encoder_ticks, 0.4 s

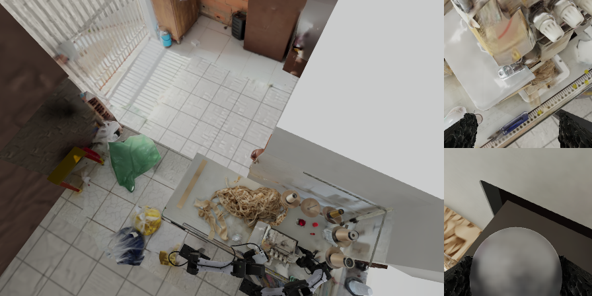R joints -42 123 87 -66 -47 33, 349 -371 54, 37 65 -66, -88 2 -48, 60. L joints -68 93 95 -64 -18 -29, 196 -110 238, 45 -30 -84, -57 -82 -1, 59. Camera 200 122 1762, 32 16 -94, 46 -89 0
1575,3449,3035,1292,1511,2422,60,1274,3110,3133,1322,1847,1722,59

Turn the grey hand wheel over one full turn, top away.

1568,3453,3037,1318,1483,2381,86,1274,3110,3133,1322,1847,1722,60
